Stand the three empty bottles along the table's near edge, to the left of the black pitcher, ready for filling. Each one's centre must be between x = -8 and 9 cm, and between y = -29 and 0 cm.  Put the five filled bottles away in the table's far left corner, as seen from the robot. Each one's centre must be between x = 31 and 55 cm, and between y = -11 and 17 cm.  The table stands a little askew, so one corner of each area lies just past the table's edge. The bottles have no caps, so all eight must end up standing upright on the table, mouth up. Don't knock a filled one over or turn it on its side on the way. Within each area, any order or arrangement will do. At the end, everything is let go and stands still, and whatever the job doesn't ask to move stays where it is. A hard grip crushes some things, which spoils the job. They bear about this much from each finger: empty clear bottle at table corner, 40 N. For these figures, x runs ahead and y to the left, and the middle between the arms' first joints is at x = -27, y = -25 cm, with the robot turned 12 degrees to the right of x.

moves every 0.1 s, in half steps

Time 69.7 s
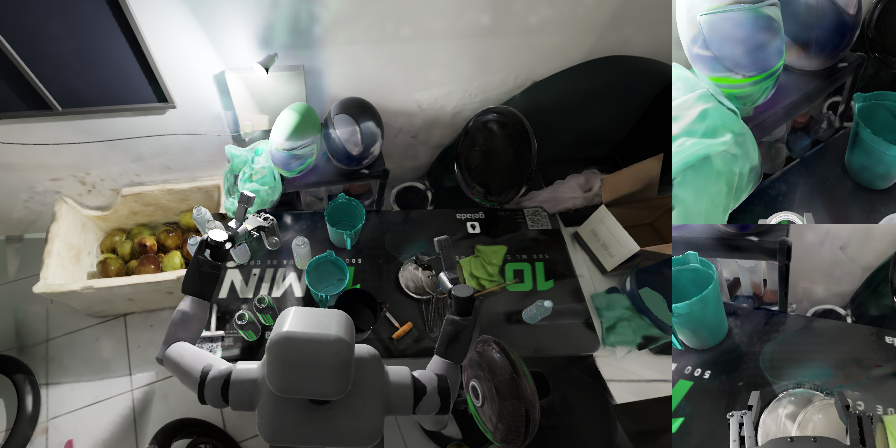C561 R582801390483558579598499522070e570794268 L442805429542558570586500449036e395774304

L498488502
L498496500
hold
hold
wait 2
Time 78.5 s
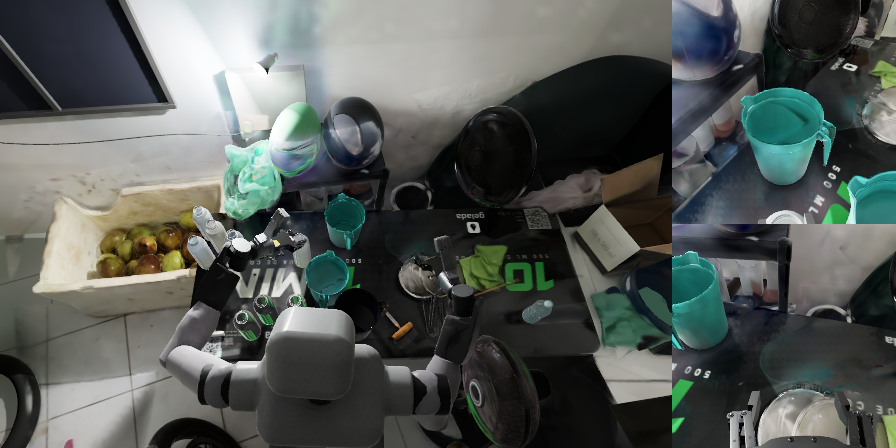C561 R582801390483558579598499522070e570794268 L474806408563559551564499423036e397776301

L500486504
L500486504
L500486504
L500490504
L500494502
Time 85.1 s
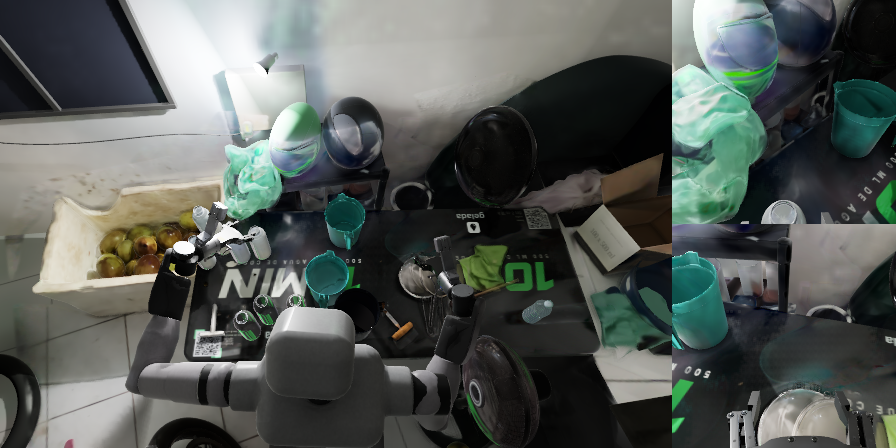C561 R582801390483558579598499522070e570794268 L426796412547557567581500442069e383766287

done
